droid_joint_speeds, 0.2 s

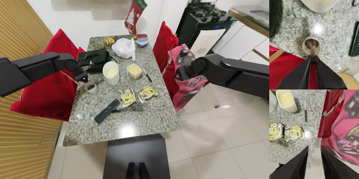R joints -59 53 81 -116 -72 -42 57, 539 -218 218, 39 14 -91, 34 -94 1, 34. L joints 58 -52 -78 69 65 -31 -66, 569 370 118, 0 -2 -100, -77 -64 1, 13. Torso joints 53. Base. Camera 218 24 594, 52 1 -86, 2 -100 0

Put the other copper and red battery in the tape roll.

[0.00, 0.00, 0.00, 0.00, 0.00, 0.00, 0.00, 0.64, 0.02, 0.02, -0.03, -0.21, -0.06, -0.10, 0.06, 1.00, 0.000, 0.000, 0.000, 0.00]
